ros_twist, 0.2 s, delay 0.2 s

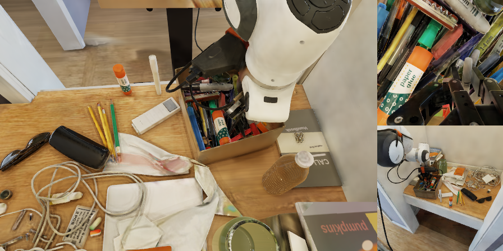R 629 169 74, -23 -1 -97, -66 74 15, 22. Camera 928 43 553, -45 0 -89, -1 100 0

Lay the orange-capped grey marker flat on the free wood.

twist: {linear: {x: -0.002, y: 0.000, z: 0.000}, angular: {x: 0.00, y: 0.00, z: 0.00}}
gripper: {position: 0.023}
